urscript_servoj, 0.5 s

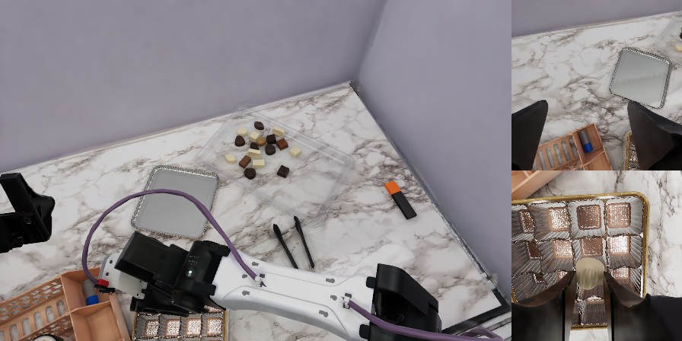R joints 53 122 102 -40 -8 -13, 293 102 100, 18 49 -85, 93 -38 -2, 27. L joints -6 85 88 -29 5 2, 434 251 335, 89 -18 -42, -19 -98 1, 87. Camera 122 -9 765, 50 -18 -85, -33 -94 0
servoj([0.9266, 2.1231, 1.7802, -0.7045, -0.1434, -0.2356]) # right
rq_move(175) # right
servoj([-0.1096, 1.4751, 1.5429, -0.4987, 0.0902, 0.0315]) # left
rq_move(0) # left

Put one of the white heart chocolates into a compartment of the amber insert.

servoj([0.9989, 2.0703, 1.7202, -0.6461, -0.1496, -0.2431]) # right
rq_move(210) # right
